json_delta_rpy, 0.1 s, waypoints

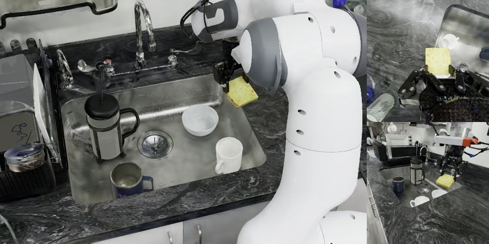R 606 -106 72, -18 -5 -98, -26 96 0, 66. Camera -284 312 1001, 64 -19 -75, -27 -96 1

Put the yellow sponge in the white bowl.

{"arm": {"position": {"x": 30.2, "y": 33.0, "z": 0.0}, "rotation": {"roll": 1.8, "pitch": -6.7, "yaw": -2.1}, "grip": 0.30}}
